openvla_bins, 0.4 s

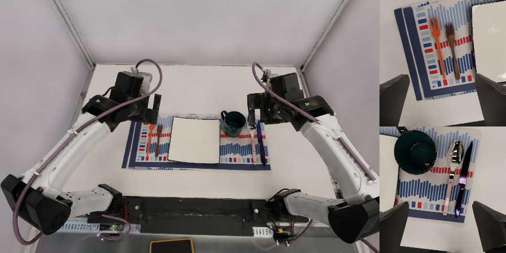R 254 -32 746, -7 -12 99, 99 -9 6, 84. L -166 -41 757, 12 -13 98, 98 19 -9, 85. Camera 842, -1 -50 -87

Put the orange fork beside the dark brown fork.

129 128 128 128 128 128 255 128 128 128 128 128 128 254
